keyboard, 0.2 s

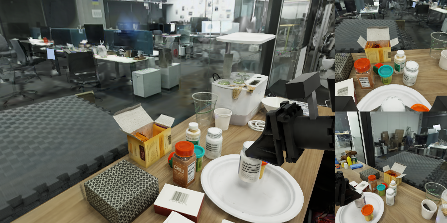R 183 263 395, -67 32 67, 71 0 71, 36. Camera 374, -1 39 92, 100 1 0

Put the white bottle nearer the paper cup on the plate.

> d1 f10 s1 x10
